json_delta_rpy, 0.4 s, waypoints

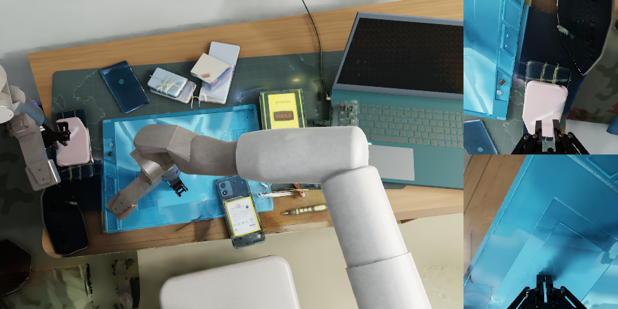R 405 64 8, 1 0 -100, 89 45 1, 3. L 530 296 104, 0 0 -100, -17 99 0, 14. Camera 153 -23 969, 30 -6 -95, -21 -98 0

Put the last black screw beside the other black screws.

{"right": {"position": {"x": -0.7, "y": -1.1, "z": 6.9}, "rotation": {"roll": -0.2, "pitch": 0.1, "yaw": 0.0}, "grip": 0.01}, "left": {"position": {"x": 0.1, "y": 0.1, "z": 0.0}, "grip": 0.21}}
